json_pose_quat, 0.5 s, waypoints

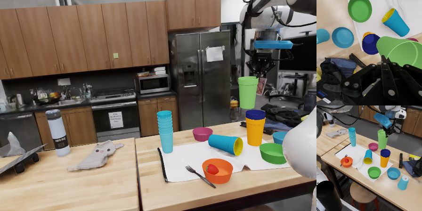R 509 -244 346, 7 9 -99, 48 87 12, 3. Camera -207 435 494, 94 -23 -25, -27 -96 -10
{"arm": {"position": [0.509, -0.244, 0.346], "rotation": [0.024, 0.248, 0.967, 0.054], "gripper": 0.003}}

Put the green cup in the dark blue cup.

{"arm": {"position": [0.504, -0.278, 0.344], "rotation": [0.009, 0.253, 0.966, 0.051], "gripper": 0.000}}
